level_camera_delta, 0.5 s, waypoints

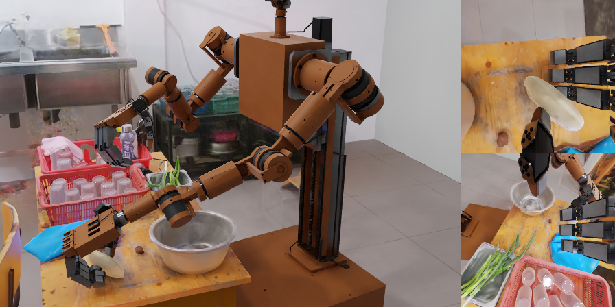R -299 613 1708, 65 75 -10, 75 -66 -10, 64, tips -135 -47 135, -165 -119 132, -142 -149 129, -120 -175 116. L -374 859 1408, 46 84 30, -35 48 -81, 32, tips -134 63 125, -134 106 125, -103 126 123, -79 150 112. Base. Camera 913, 0 34 94, 100 0 0

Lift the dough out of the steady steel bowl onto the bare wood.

R499496500500500500504t500501501i495496500m494495500r495496500 L510485472504498497526t500495505i478521504m476525505r478525504 B500500500
